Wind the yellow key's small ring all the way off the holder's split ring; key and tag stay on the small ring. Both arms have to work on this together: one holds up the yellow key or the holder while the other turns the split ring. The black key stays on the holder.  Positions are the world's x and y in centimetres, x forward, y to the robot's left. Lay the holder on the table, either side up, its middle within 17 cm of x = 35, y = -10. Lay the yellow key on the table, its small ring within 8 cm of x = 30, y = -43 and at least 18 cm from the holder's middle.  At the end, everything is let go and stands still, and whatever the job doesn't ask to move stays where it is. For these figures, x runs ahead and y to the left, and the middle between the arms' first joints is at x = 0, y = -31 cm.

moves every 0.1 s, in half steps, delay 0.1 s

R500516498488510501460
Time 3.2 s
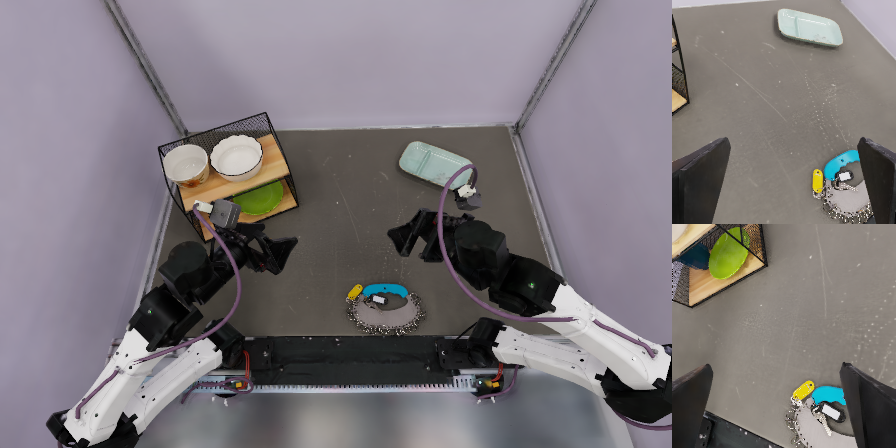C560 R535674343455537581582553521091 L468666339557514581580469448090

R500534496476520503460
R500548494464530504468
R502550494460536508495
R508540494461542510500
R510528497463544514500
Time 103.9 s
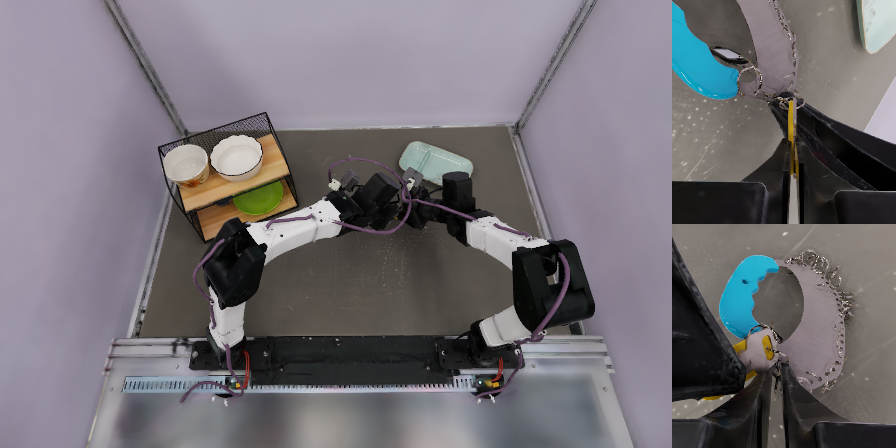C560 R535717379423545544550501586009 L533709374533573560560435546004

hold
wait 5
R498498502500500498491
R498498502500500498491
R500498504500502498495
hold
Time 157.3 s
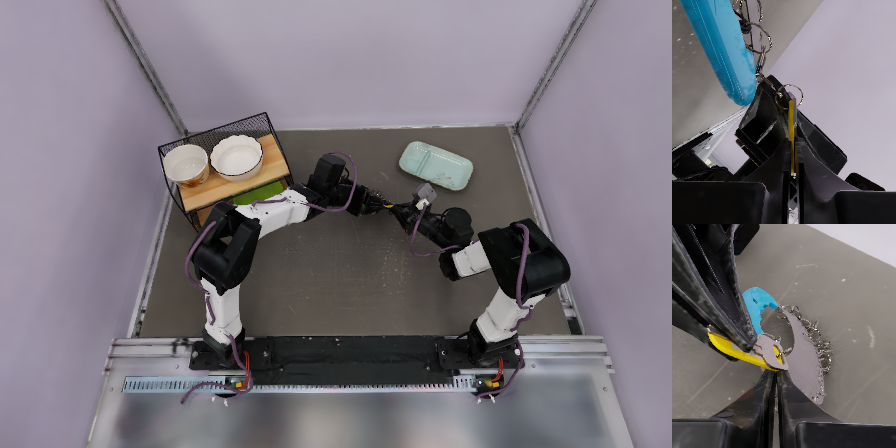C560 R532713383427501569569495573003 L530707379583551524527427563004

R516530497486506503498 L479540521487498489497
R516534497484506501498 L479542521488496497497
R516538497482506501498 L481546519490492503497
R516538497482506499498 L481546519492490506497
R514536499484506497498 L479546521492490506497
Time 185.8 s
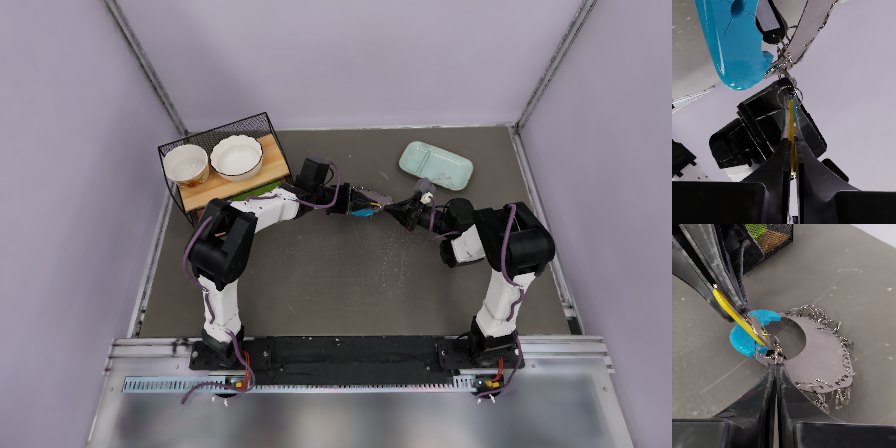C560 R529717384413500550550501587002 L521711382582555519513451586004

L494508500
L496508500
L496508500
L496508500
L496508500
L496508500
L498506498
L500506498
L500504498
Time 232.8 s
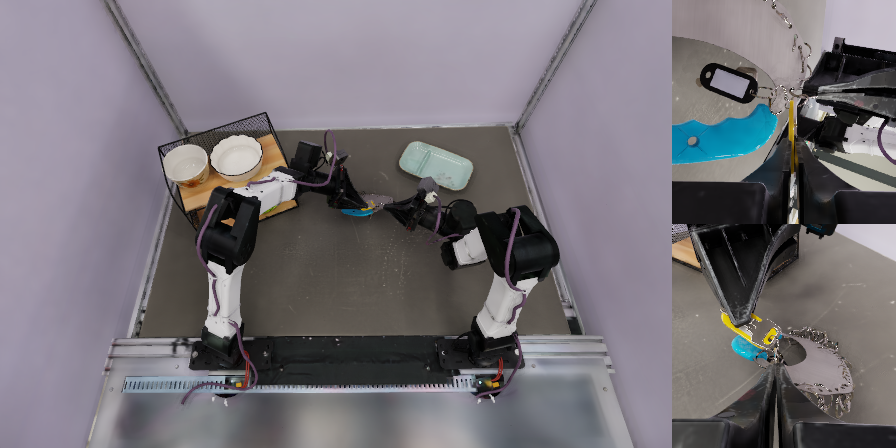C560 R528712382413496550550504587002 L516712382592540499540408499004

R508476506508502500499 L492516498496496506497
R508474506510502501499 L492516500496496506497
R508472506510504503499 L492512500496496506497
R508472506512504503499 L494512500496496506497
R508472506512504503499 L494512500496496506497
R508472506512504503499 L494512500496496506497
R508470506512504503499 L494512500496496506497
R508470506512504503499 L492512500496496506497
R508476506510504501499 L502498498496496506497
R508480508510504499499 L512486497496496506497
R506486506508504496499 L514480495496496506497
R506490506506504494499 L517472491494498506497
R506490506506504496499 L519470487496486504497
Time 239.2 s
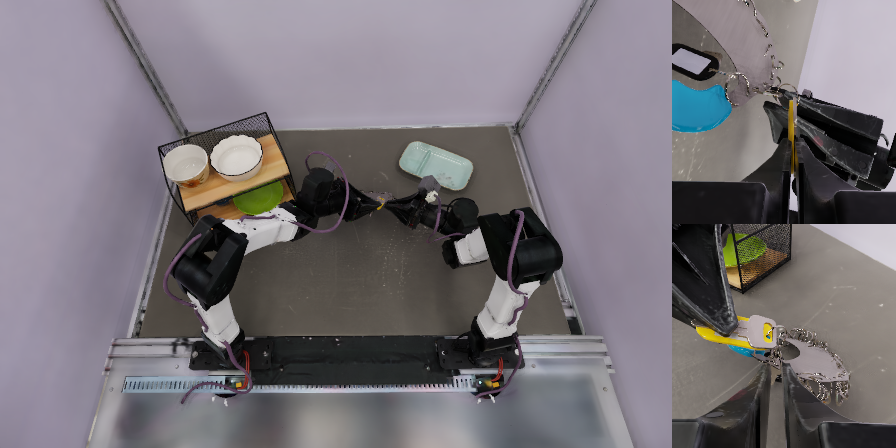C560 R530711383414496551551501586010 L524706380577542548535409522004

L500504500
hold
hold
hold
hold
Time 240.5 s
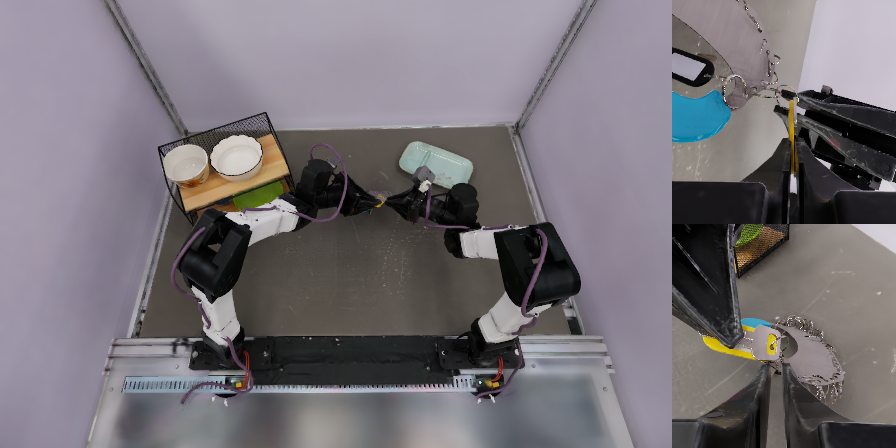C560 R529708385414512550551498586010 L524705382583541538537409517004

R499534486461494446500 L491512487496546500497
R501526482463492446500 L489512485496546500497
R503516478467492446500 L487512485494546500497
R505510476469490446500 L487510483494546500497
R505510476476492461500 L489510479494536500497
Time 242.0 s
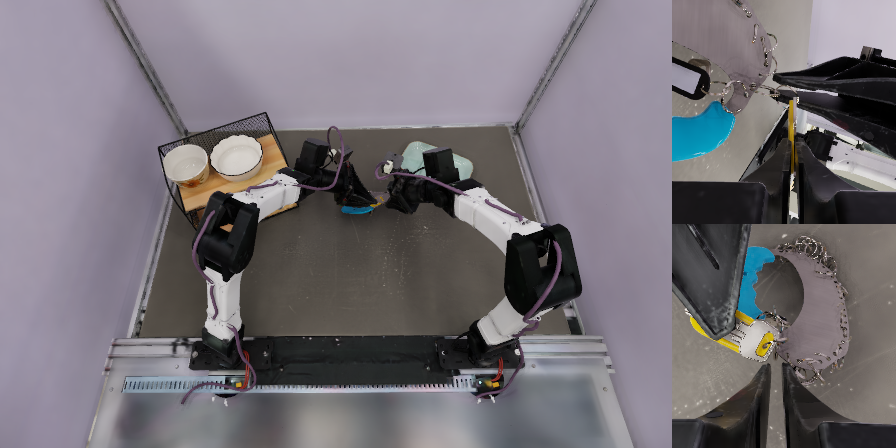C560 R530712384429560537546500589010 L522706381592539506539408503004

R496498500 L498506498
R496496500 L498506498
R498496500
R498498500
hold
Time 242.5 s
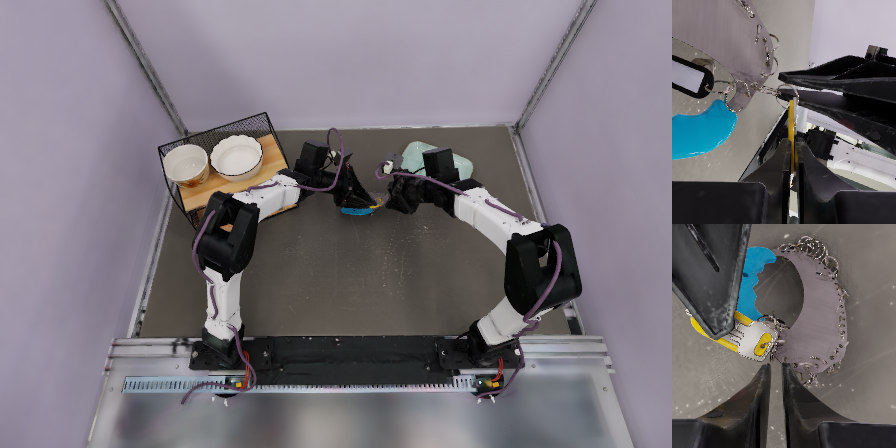C560 R529711384428560536546500589010 L522707381592540505540408504004

hold
hold
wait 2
R498500502500504502500 L500498504500508500497
R496502502502508502500 L500498506500518500497
R494502504502512504500 L498496508500526500497
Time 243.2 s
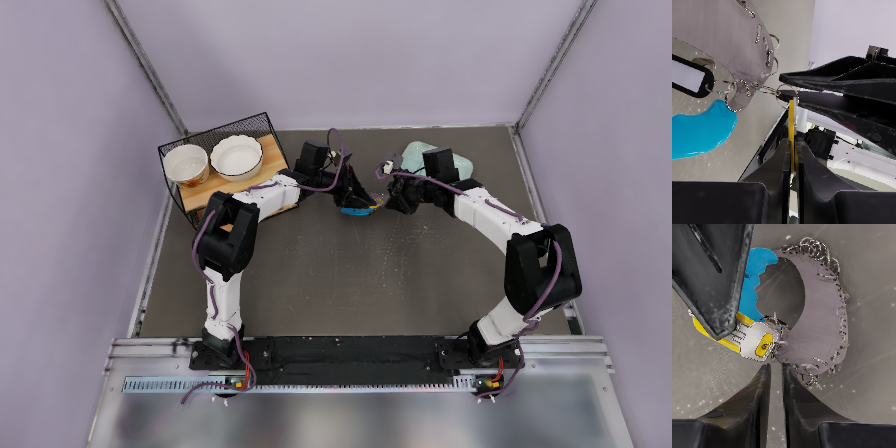C560 R529711384428559536545501589010 L522707381591540504540408504004

R494506502502514504500 L498494506502532500497
R500512500502516504500 L496494498502536500497
R502512500502518502500 L496494492500538500497
R504506500502516502500 L495496486500530500497
R506500502504514500500 L493498480496522500497
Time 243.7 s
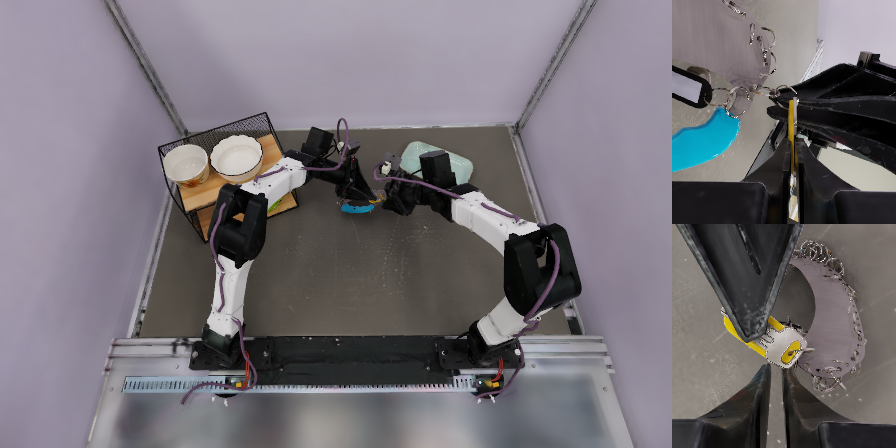C560 R527713384428557539549502587010 L522707385591541489541409495004

R508496502504510500500 L491496475496514498497
R508496500504510500500 L497492482498510498497
R510496499502508498500 L501490490498508496497
R510496499504508498500 L501488490498506496497
R510494501504506498500 L500488492498506496497
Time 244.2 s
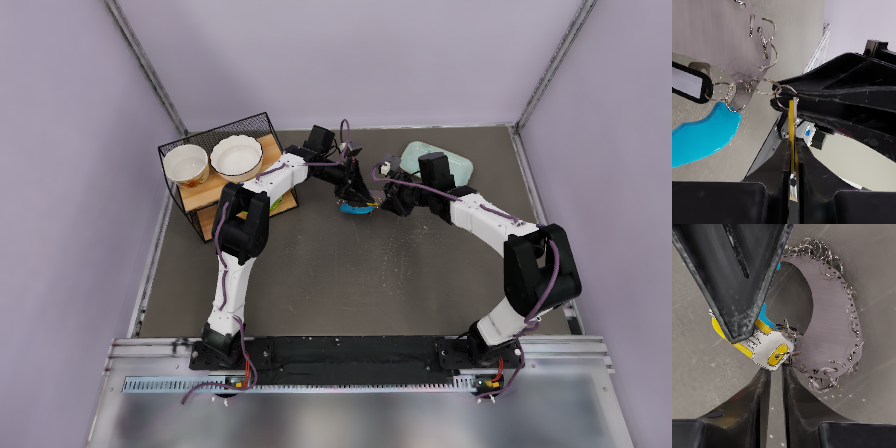C560 R527713384428557541551502586010 L521708383590542485541409495004

R508496500502506498500 L500492494
R504500502 L502494498
L502496500
R500504498
R498504496
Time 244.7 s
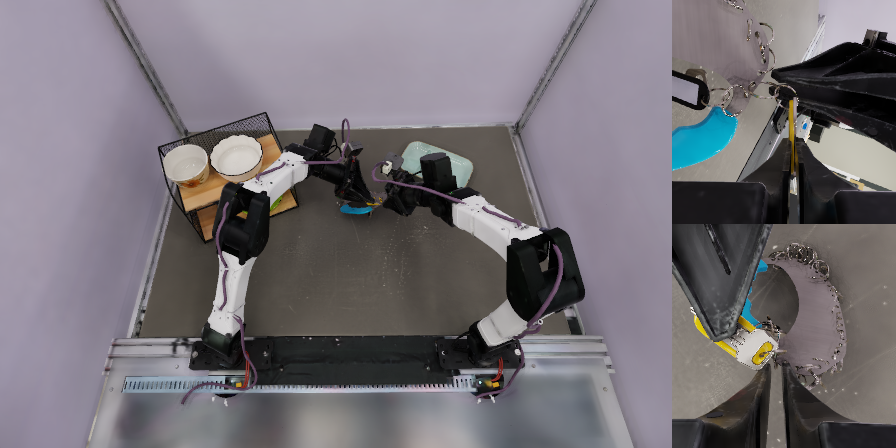C560 R528712385430556545554500584010 L521706382590540482539408495004

R498504496
R498504496
R498504496
R498504496
R498504496
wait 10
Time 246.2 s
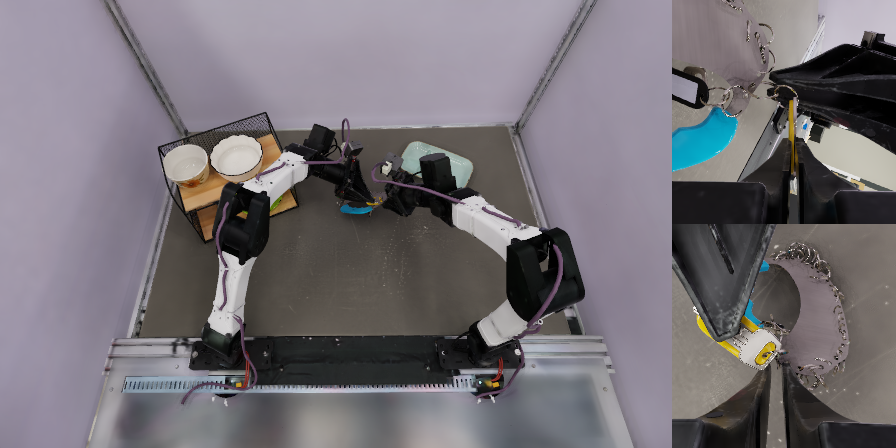C560 R528712384430556544554500584010 L521706382590540483539408494004

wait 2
R500502500
R498502502
R498502504
R496502506
R496502506
R496502506
R498502506500498500490
R498502506500500500490
R498500506500500502495
R498498508
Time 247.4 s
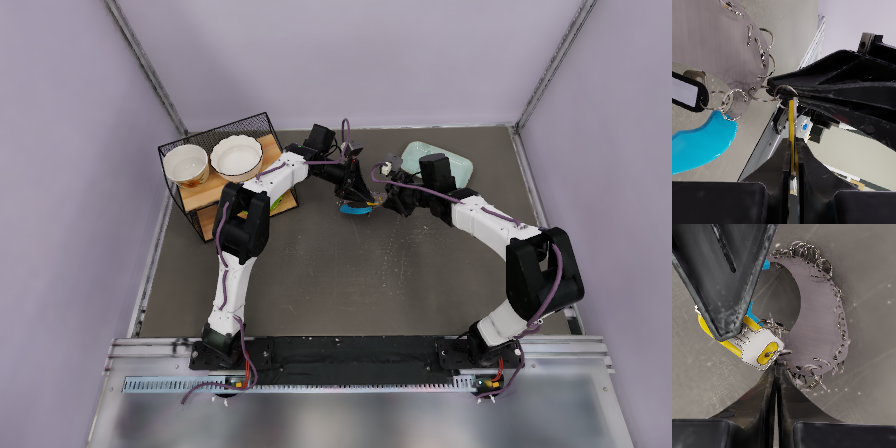C560 R527712384430557544554501584002 L521707383590540483539408494004

R498498506
R498496506
R498494506
R500494504
R500494504
R500494504 L500496498
R498494504
R498494504
R498494502 L500496498
R498494502
R498494502
R500494502
R500494502
R500494502
R498494502
R498494502
R498494502
R500496502
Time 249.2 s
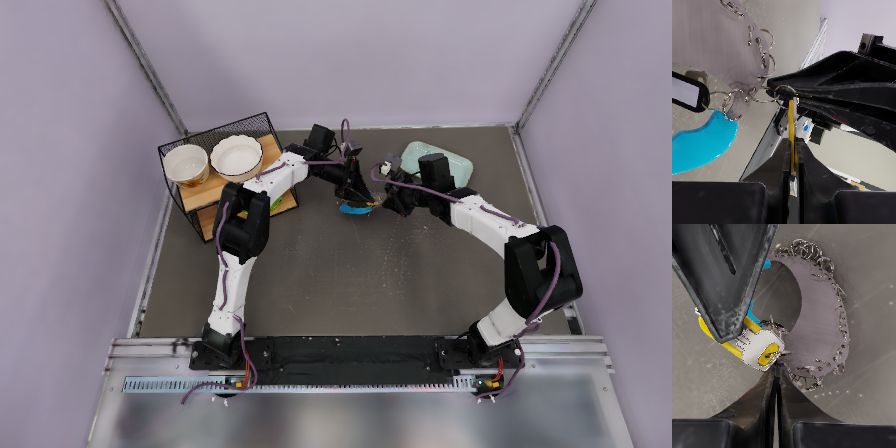C560 R527713384430557543554501584002 L521707383590540483540408495004

R500496502
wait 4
R502498500507500510499 L498500500
R504498500515500521499 L496500502
R504498498520498529499 L494500504
R508498494524500533499 L492502504
R510498493522500535499 L490504503
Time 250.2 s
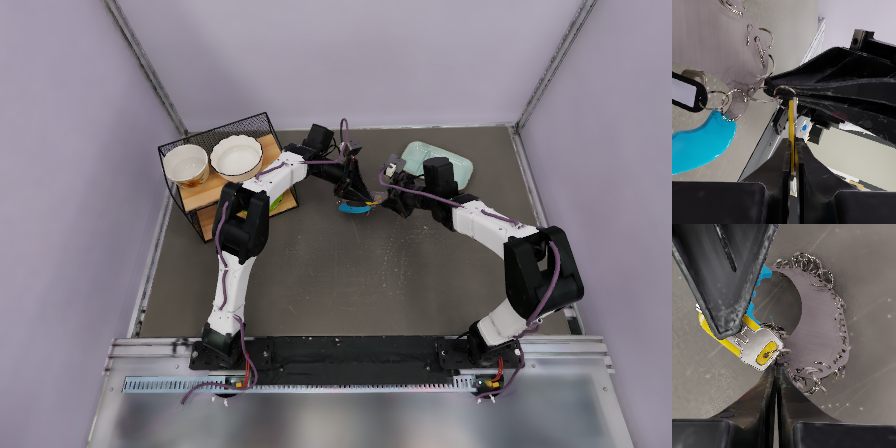C560 R527713385425547546552501585002 L520707383590540483539408495004

R510498493522502535499 L490506503
R510498495522502537499 L486508505
R510498497524502537499 L483510509
R510500499524502537499 L481516511
R512502499524504537499 L479520513
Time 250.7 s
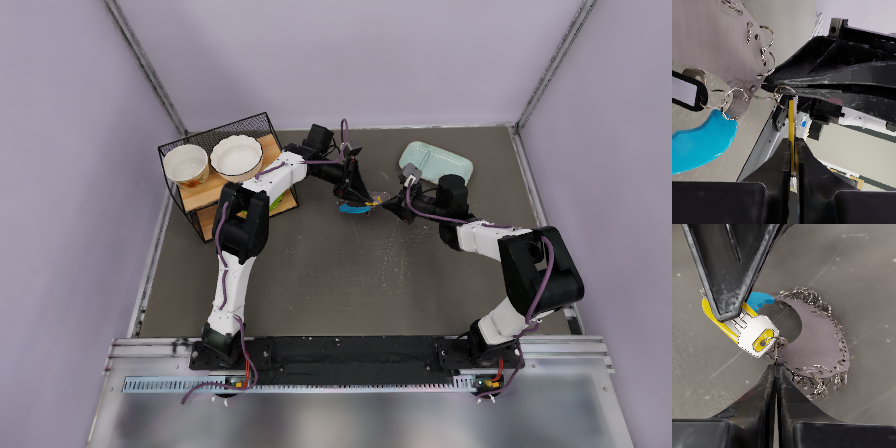C560 R527713384416523549551502586002 L520706382591538482538408494004

R514500497522504537499 L481522513
R516498497522506537499 L483524513
R516496497517506527499 L485524511
R516496495509508519499 L487524509498496504497
R516496495503510510499 L487522509498496504497
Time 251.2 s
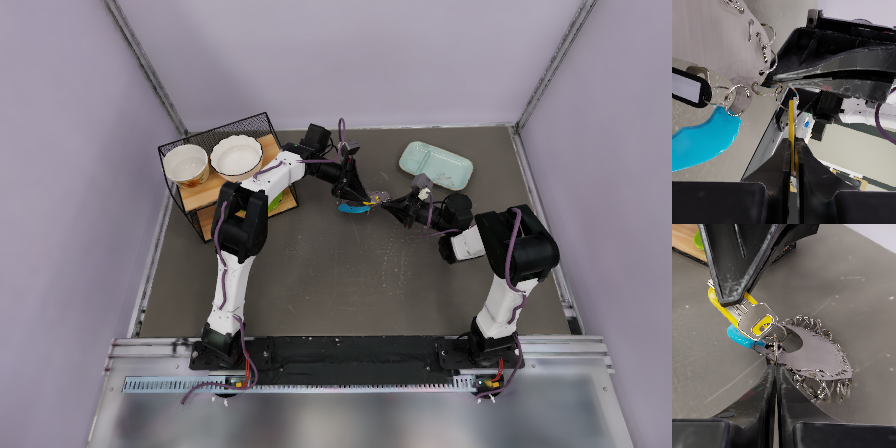C560 R527713385413500549549501587002 L519706383591538482537408493004

R516500495500510506499 L489524509498496506497
R516514495496510502499 L489522509498496506497
R516516497494510500499 L489526511498496508497
R514516499494510500499 L489524511500496508497
R510514503494508500499 L491524510500496508497
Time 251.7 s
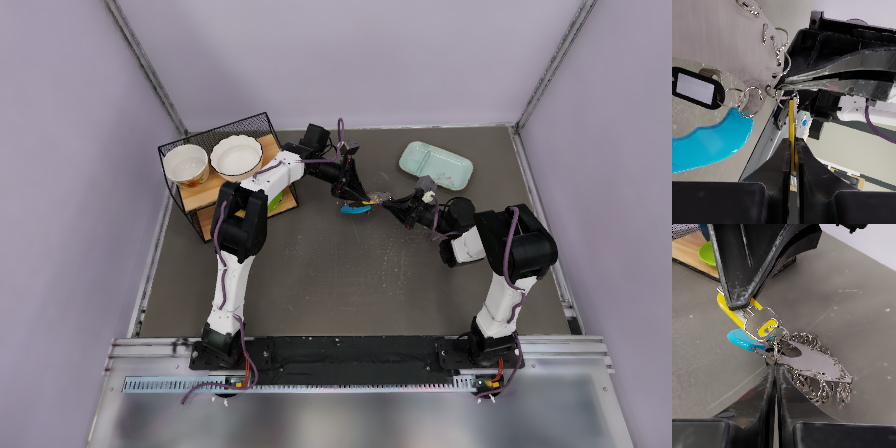C560 R528711383413495549549500587002 L518706383591537482537407494004

R508510504496506500499 L496520506500498506497
R506508504 L500510502
R504506504
R502504502
R502502504
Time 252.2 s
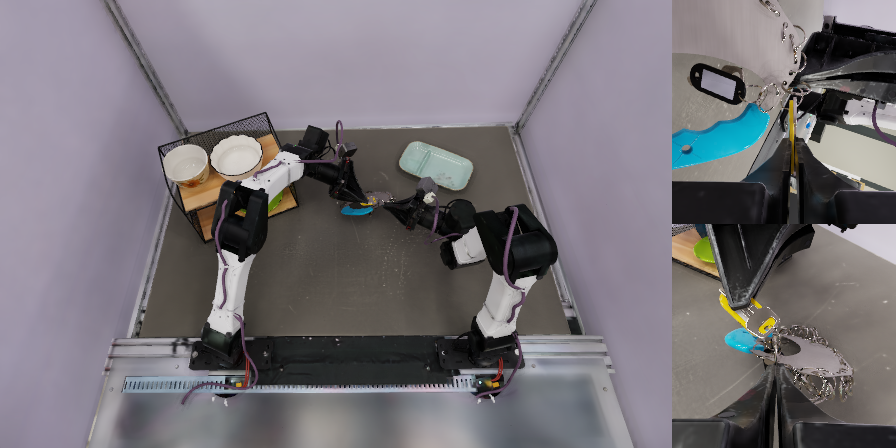C560 R529713383414496551551502586002 L517709384590539483539408495004

R502502502
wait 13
L502494498
L504490498
L506486496
L506484496
L506482496
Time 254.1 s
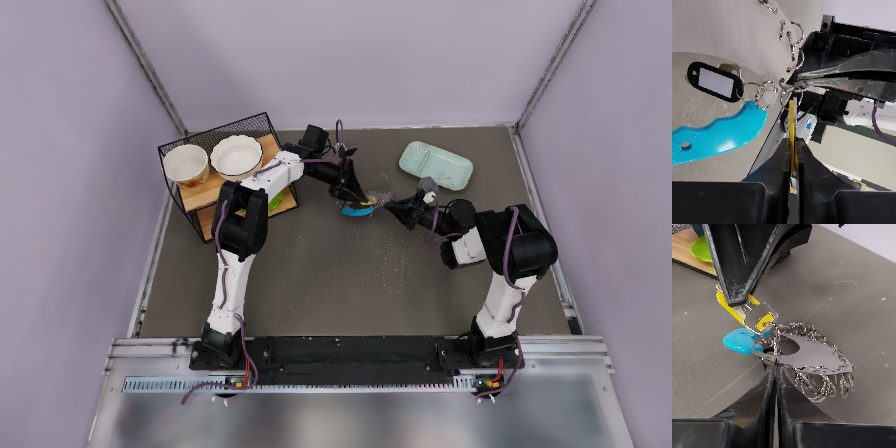C560 R529713384415496552552502585002 L517709384590540483539408494004

L506480494
R498498500500500500514 L508480494
R498498500500500500509 L508480494
R498498500500498500507 L508480496
L506480496
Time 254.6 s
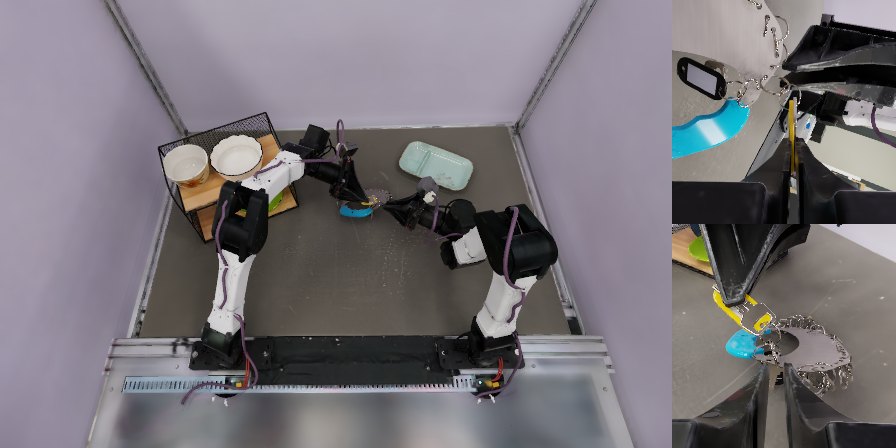C560 R529713384415497553553502585012 L518709384590540483540408495004

R500498496500498498500 L508478496
R502498494500498496500 L508476494
R506498492498498492500 L512476495
R511494489499498490500 L514476493
R517490485497498486500 L514474495
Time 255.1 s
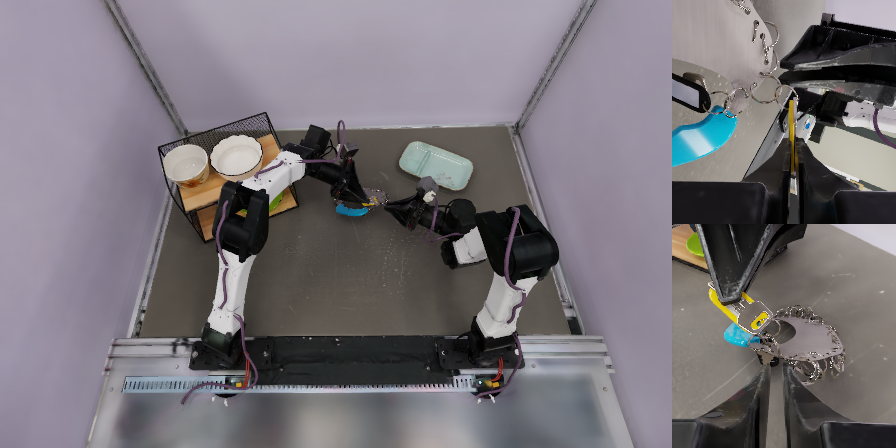C560 R530714384415499553553503585010 L518709384590541483541409496004

R517494481495498484500 L514474495
R513504481493496486500 L512474497504498496497
R509512478489494485500 L510474499504498496497
R509518476487494487500 L510474499506498494497
R511512477487494487500 L508474498506500494497
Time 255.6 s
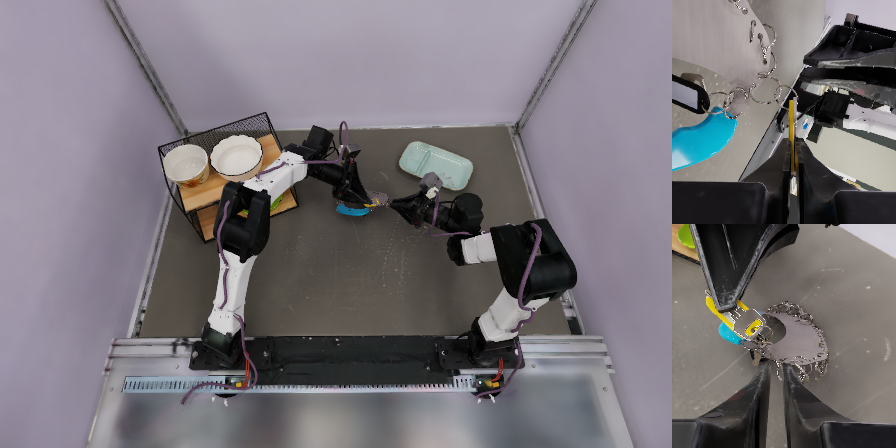C560 R534711383417506555555500584010 L519709383589542482542409497004

R511502479491494487500 L508474496506500494497
R509500478493494488500 L506474496506500494497
R503500484495492490500 L506476496504500494497
R499500488496492494500 L504476496504500496497
R496498494498492496500 L502474498504500496497
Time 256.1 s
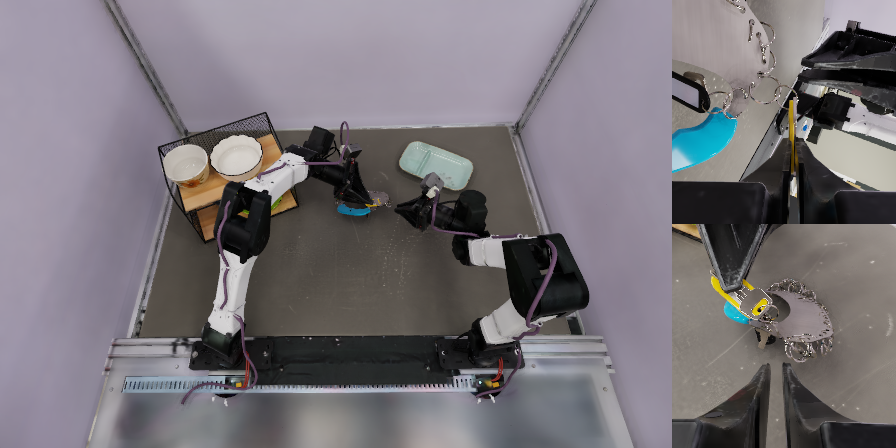C560 R536712381418515555555502583010 L520709383590541483541409497004

R494490496502494498500 L500478498
R494484500504494500500 L498486498
R494480500506494500500
R494480502508494500500 L500506498
R494486500506494500500 L500508498
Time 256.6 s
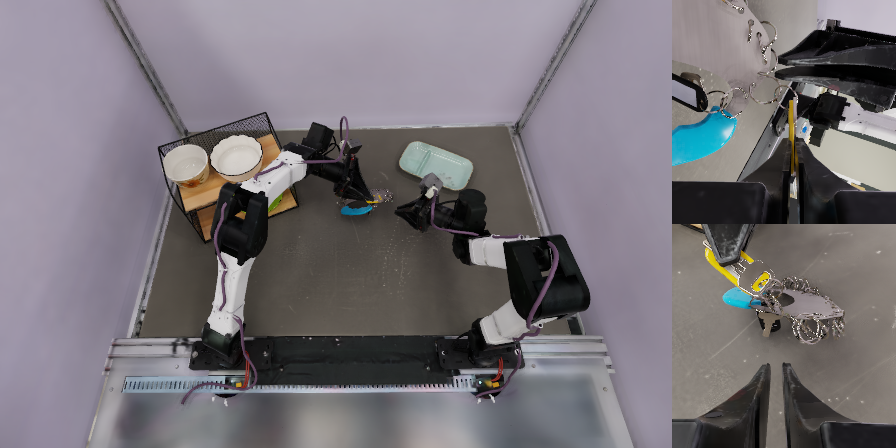C560 R536712380417517553554502584010 L520705383590540484540408494004

R496494498 L500508498
L500508498
L500506498
L500506498
L500506498
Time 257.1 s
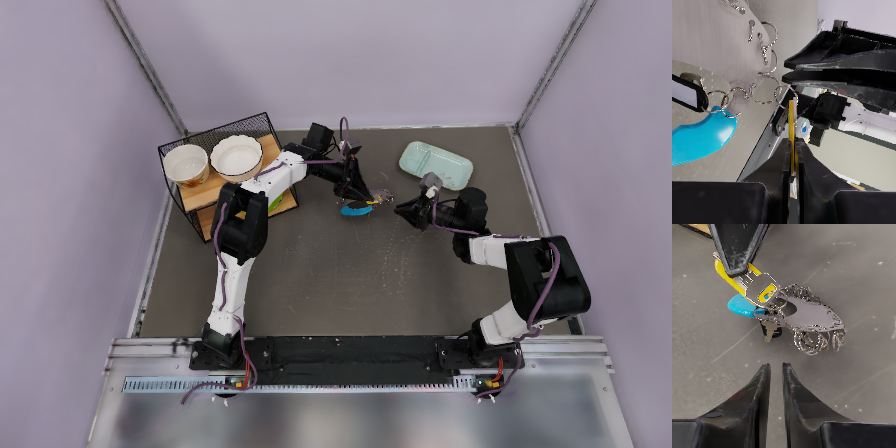C560 R536711380416516552552501585010 L520705383590540484540408495004

L500506500
L500506500
L500504500
L500504500
L500504500
L500504500
L500504500
L500504500
L500504500
L500504500
L500504500
L500504500
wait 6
R501512490486508501500
R501524478472514500500
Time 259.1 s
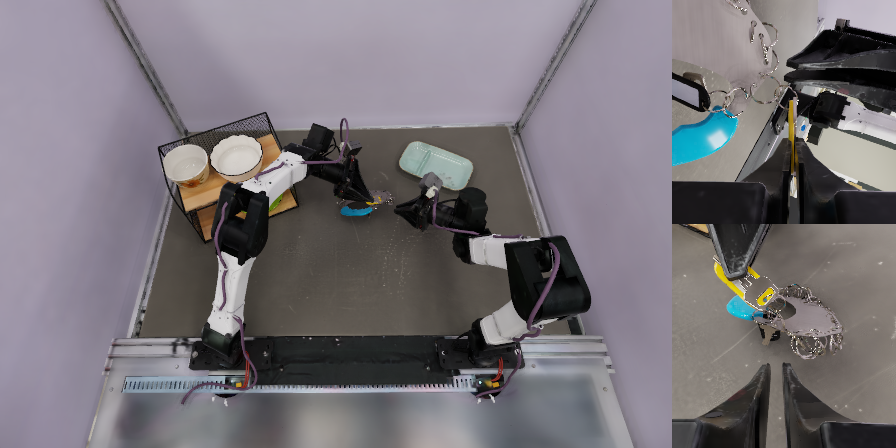C560 R536711380416516552552501585010 L520706383590540483540408496004

R500536466460518502500
R498546458450522501500
R489562451444522501500
R487570453438522501500
R484570455438524501500
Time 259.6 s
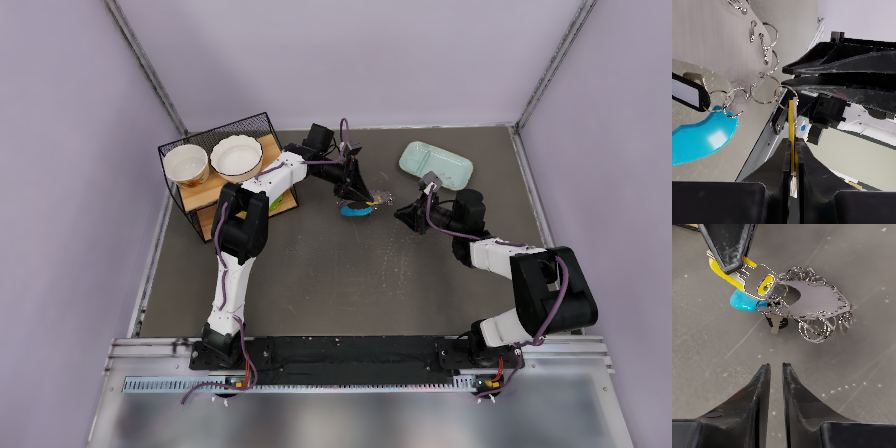C560 R535713377421524556561515578010 L520706383590540483540408496004

R484568459438526501500
R478560465440526501500
R474552471442526501500
R469546482444526501500
R464542492446528501500
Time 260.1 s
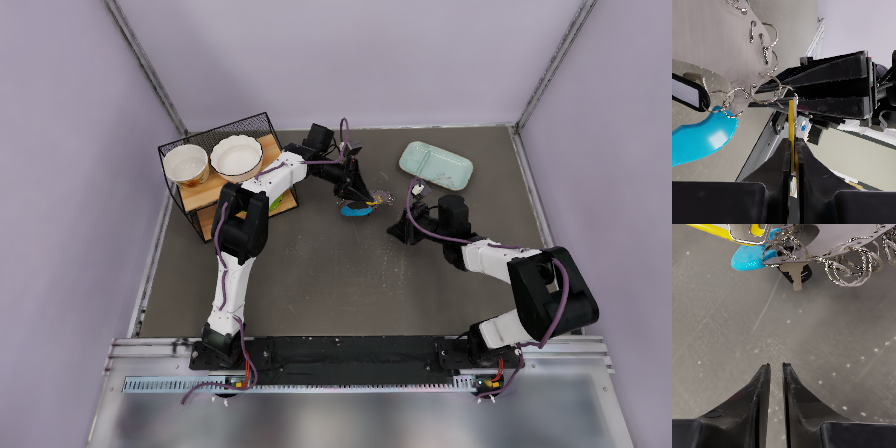C560 R531723371428542555569538561010 L520706383590540483540408495004

R460546496446526499500
R464548494448526499500
R470542494456522498500
R476536497464520498500
R478532497470516498500
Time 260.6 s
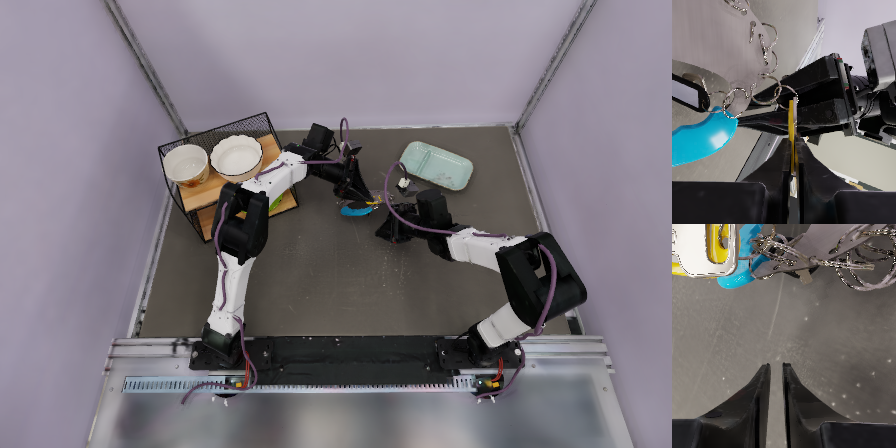C560 R524727371434556551575552541010 L520706383590540484540408495004

R478528497474512499500
R480526497476510499500
R480524497478510499500
R480522497480508499500
R482522495482506499500
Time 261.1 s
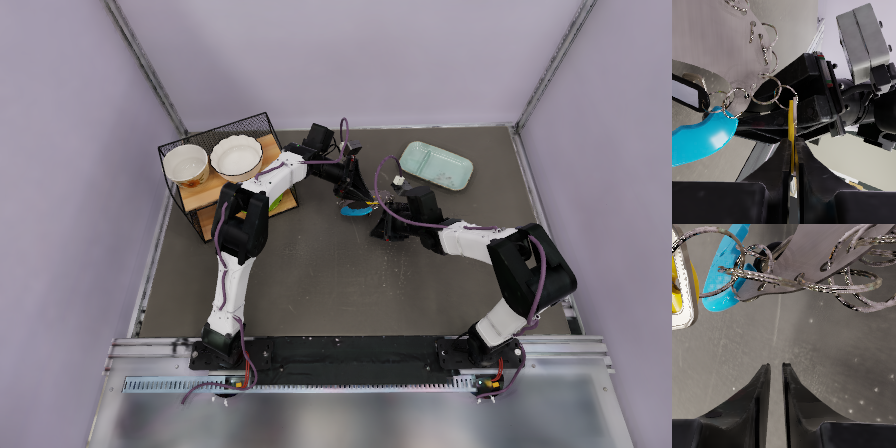C560 R520730372437562548577556529010 L520706383590540484540408495004

R486520495486504497500
R492518494490504497500
R492516494492502498500
R494514494494502498500
R494514494494502498500
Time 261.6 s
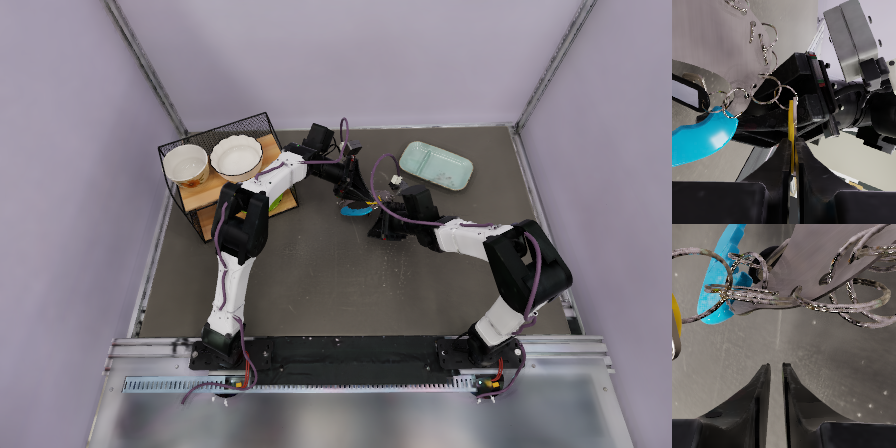C560 R519730372438563547578557526010 L520706383590540484540408495004

R494514494494500498500
R494512494
R498508496
R498502500
hold
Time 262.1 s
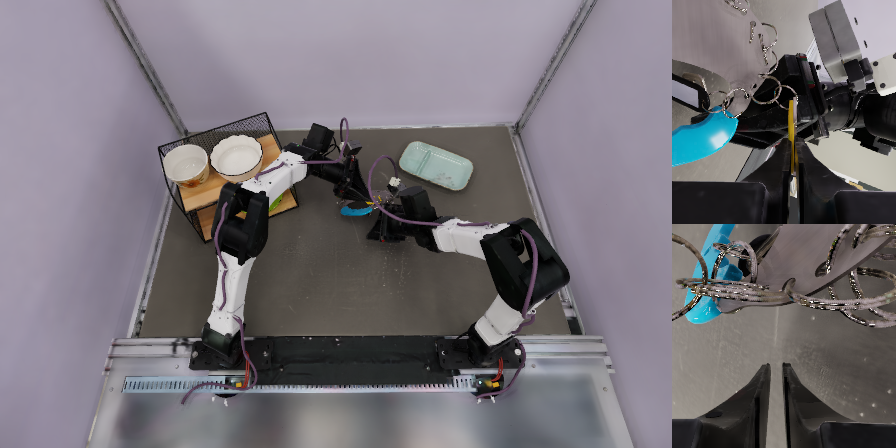C560 R519732371439565545579557524010 L520706383590540484540408495004

hold
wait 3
R516488497510492499500
R534474496520482497500
R546462497530474498500
R554452495536466498500
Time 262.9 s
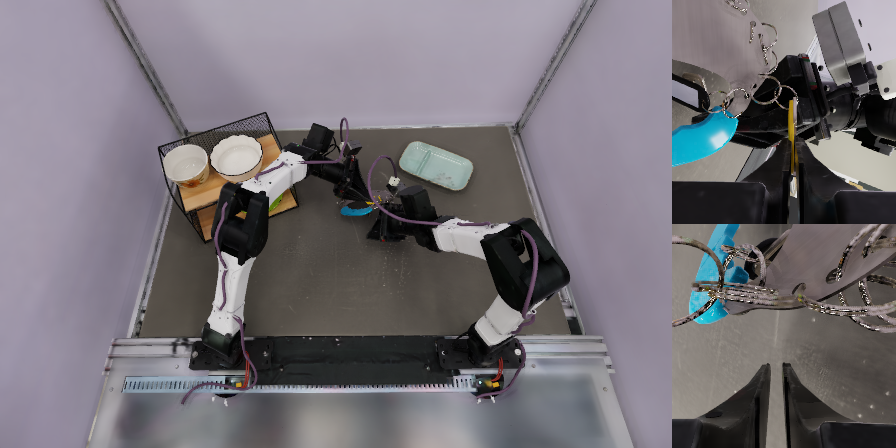C560 R520731372438564545578556528010 L520706383590540484540408495004

R554454493538464496500
R549460489536460494500
R543468486536458494500
R539470486536458494500
R533468490536458494500
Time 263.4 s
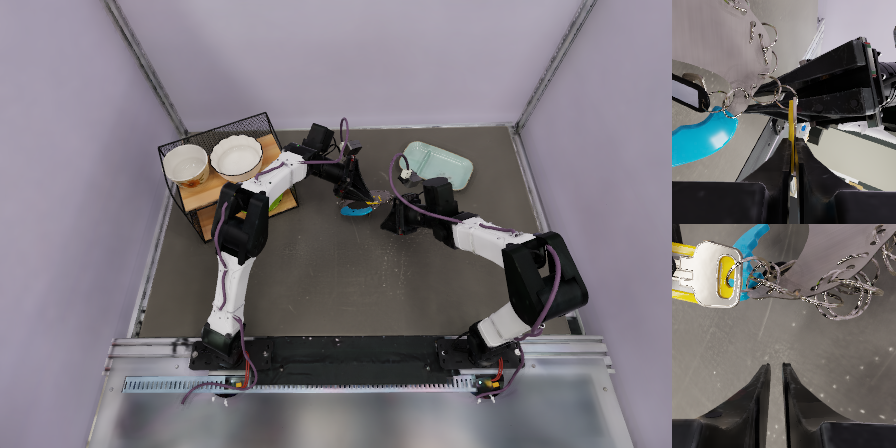C560 R528723375432556547573546551010 L520706383590540484540408495004

R526466493538458496500
R520462501540456496500
R516454509542458498500
R507448518544458498500
R503448520544458498500
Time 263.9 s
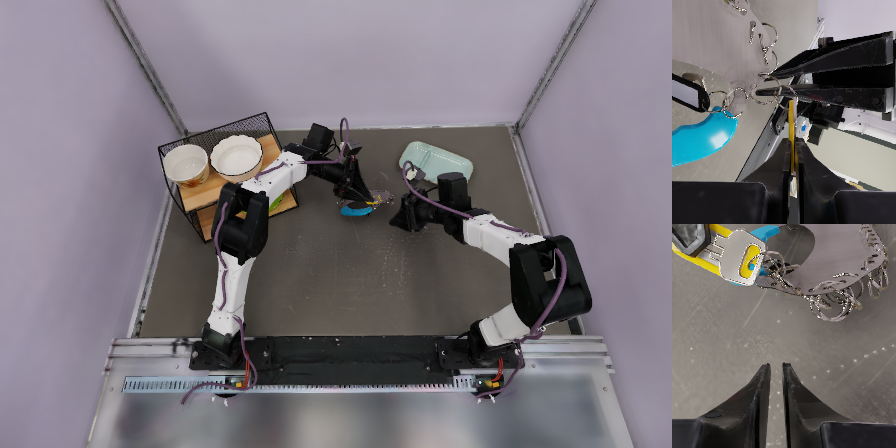C560 R533719376424550543561531572010 L520706383590540484540408495004

R499456522542458498500
R497464522540458496500
R493474522536458496500
R491476522536460496500
R489484513526468499500
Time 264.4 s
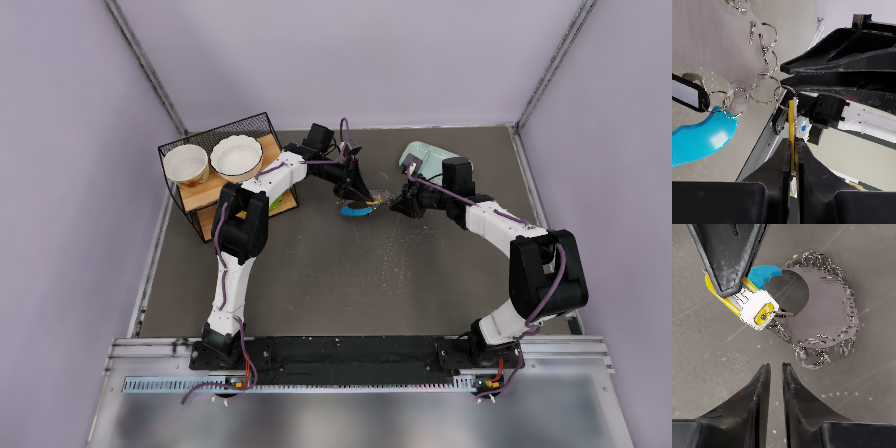C560 R532711383417542537545510589010 L520706383590540484540408495004

R490496505518478501500
R490504497508486502500
R488508495504490502500
R490502495504492504500
R494496498506494504500
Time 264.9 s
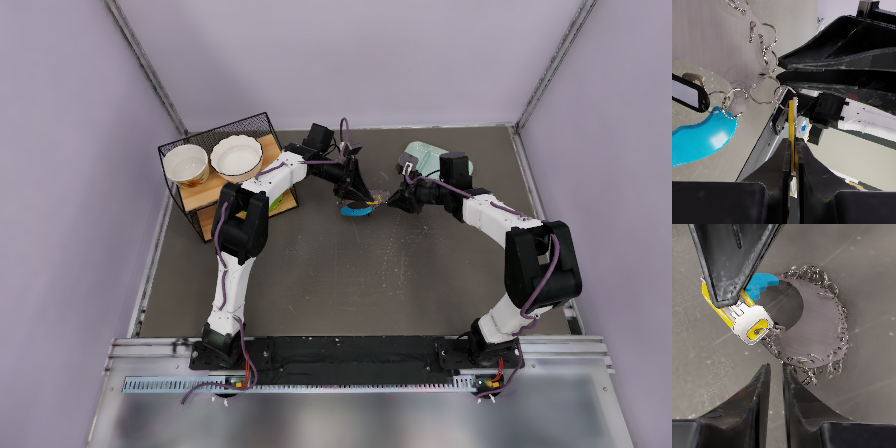C560 R530711385415542533537503593010 L520706383590540484540408495004

R494492498506494504500
R494494498506494504500
R494494496506494504500
R494494496506494504500
R496496496504494504500
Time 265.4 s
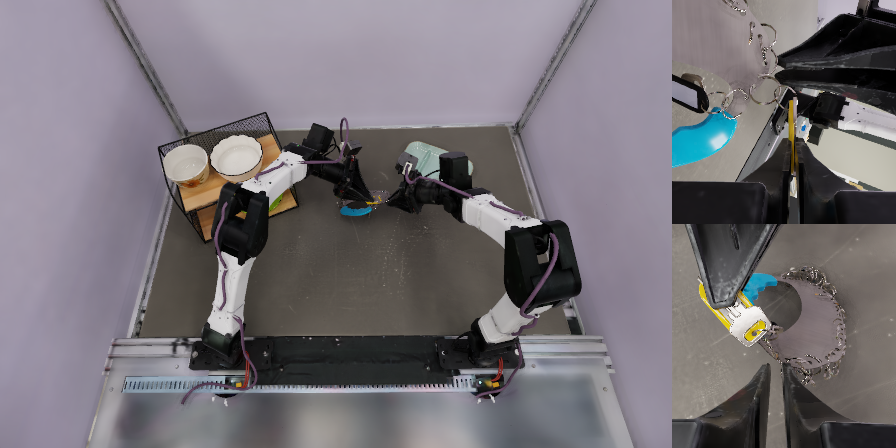C560 R530711386415541533537502593010 L520706383590540484540408495004

R496500494502494502500
R498502494
R500504494
R502506496
R502506496
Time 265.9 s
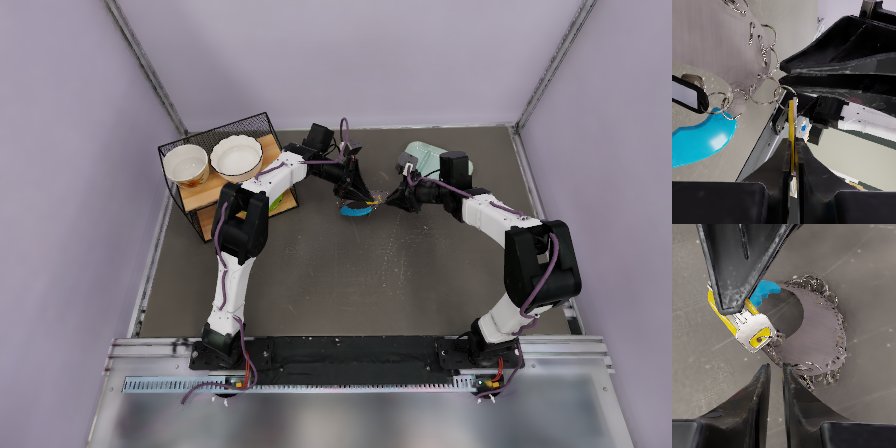C560 R529710385413538532534501594010 L520706383590540484540408495004

R502506496
R502506498
R502506498
R502506498
R502506498
R502506498
R502506498
R502506496
R502506498
R502504498
hold
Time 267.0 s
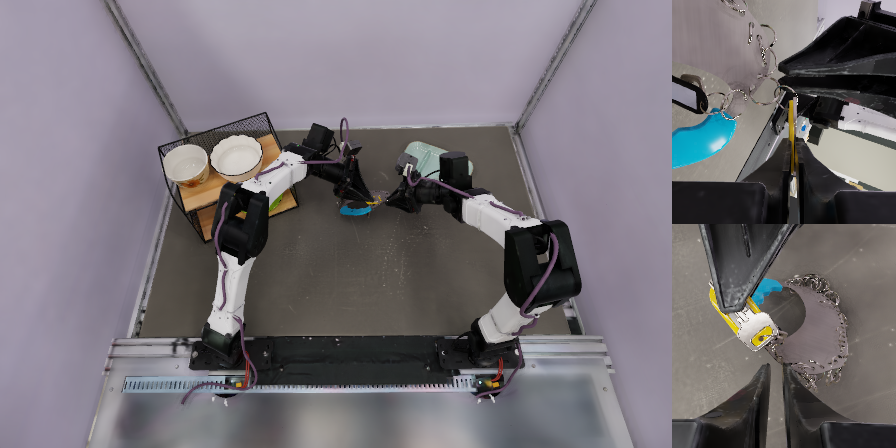C560 R529710385413539531534501594010 L520706383590540484540408495004

hold
hold
hold
hold
hold
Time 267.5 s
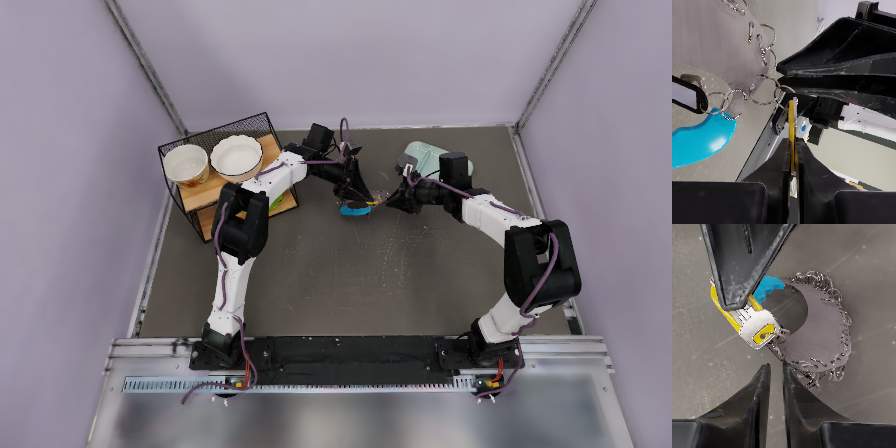C560 R529711385413539531534502594010 L520706383590540484540408495004

R498500504
R496502508
R494504508
R491504510
R487498509
R485496509
R486494507506502500500
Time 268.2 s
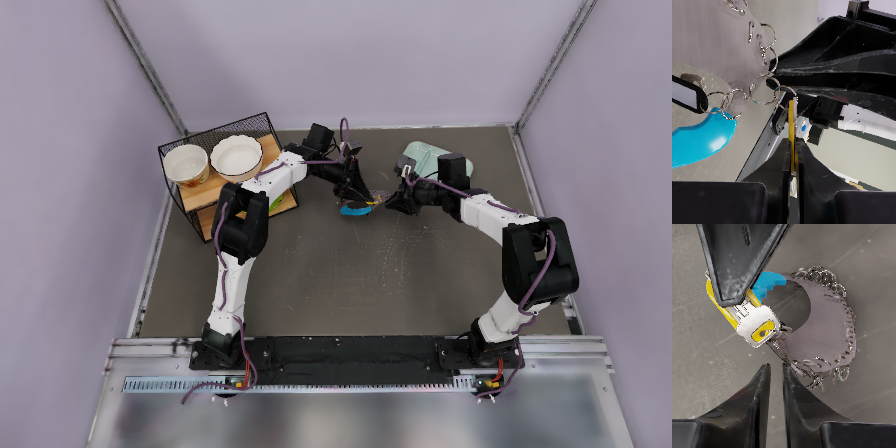C560 R529713384413540530534503594010 L520706383590540484540408495004

R490492507506502500500
R494494506506504502489
R494492506504504502489
R496492506504504502495
R493486510506502502500
